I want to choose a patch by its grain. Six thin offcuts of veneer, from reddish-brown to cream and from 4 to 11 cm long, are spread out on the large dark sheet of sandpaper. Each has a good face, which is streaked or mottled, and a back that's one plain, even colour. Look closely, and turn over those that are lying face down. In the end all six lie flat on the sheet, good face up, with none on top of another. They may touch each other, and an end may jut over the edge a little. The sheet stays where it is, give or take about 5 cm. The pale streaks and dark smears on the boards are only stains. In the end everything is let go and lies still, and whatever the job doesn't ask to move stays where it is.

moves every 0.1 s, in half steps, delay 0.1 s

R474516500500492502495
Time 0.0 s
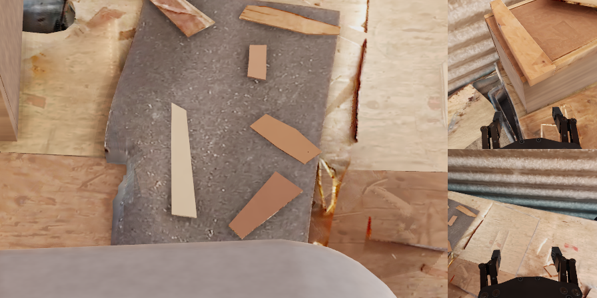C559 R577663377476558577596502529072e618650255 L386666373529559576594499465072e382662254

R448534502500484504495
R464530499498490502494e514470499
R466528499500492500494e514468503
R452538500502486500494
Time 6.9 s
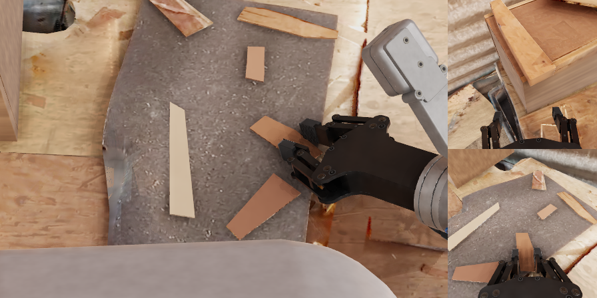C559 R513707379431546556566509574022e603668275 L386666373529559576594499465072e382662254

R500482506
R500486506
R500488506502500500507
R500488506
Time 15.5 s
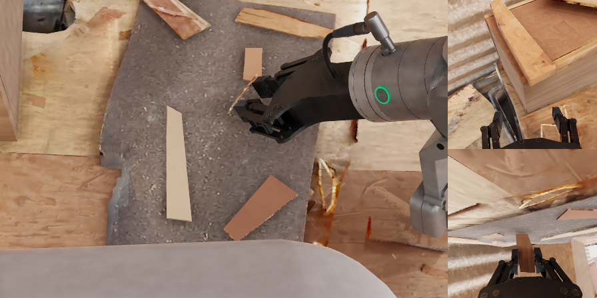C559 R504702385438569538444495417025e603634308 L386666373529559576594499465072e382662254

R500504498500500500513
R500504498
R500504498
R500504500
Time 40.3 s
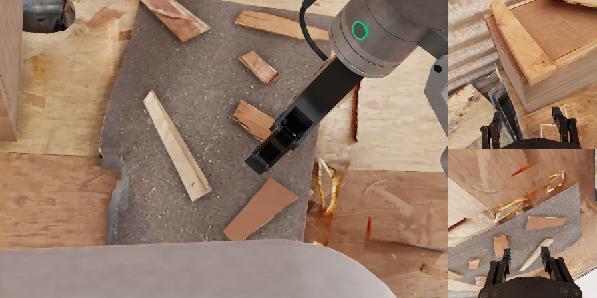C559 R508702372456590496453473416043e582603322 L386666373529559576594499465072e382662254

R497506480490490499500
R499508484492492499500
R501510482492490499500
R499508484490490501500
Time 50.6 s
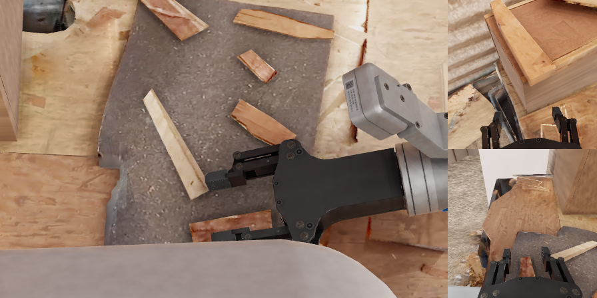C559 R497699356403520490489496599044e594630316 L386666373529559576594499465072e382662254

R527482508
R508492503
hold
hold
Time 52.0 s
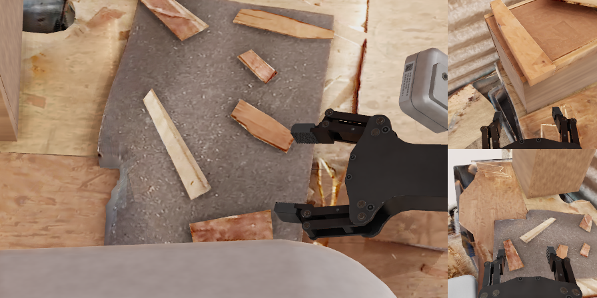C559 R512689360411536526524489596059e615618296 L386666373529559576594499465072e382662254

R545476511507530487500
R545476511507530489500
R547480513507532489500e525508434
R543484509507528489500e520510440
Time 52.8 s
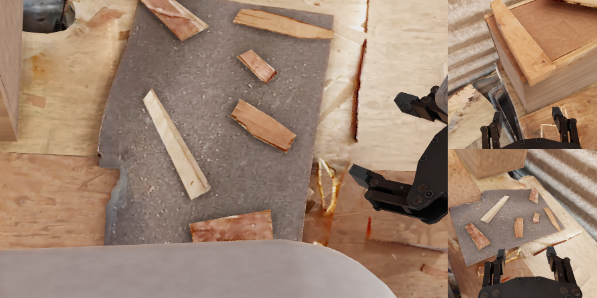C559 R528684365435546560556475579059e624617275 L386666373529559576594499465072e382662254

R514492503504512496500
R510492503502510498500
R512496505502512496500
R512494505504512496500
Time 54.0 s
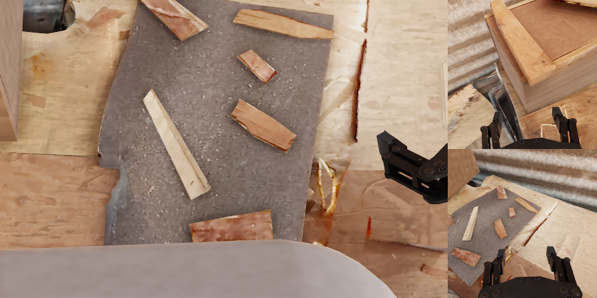C559 R535682367454547575585500552059e624617272 L386666373529559576594499465072e382662254

hold
hold
hold
hold
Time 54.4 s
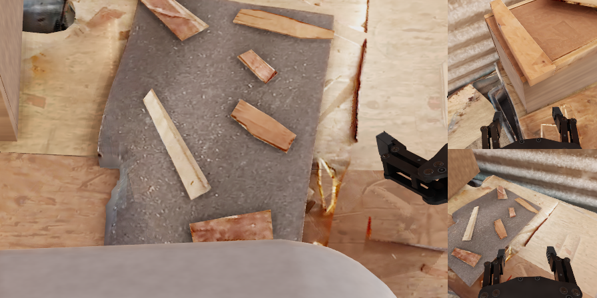C559 R535682367454547575586500552059e624617272 L386666373529559576594499465072e382662254

hold
hold
hold
hold
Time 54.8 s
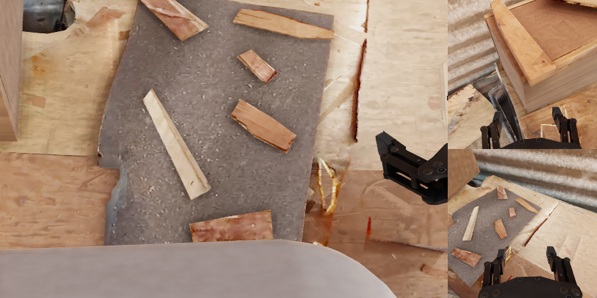C559 R535681367454547575585500552059e624617272 L386666373529559576594499465072e382662254

hold
hold
hold
hold
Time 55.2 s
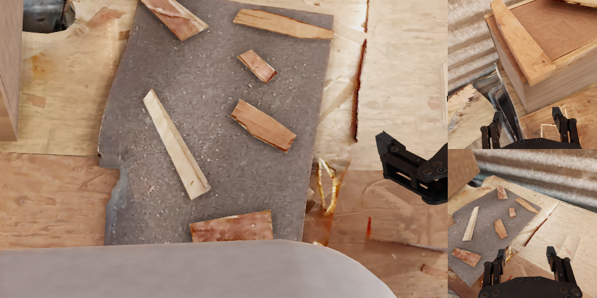C559 R535681367454547575585500552059e624617272 L386666373529559576594499465072e382662254

done
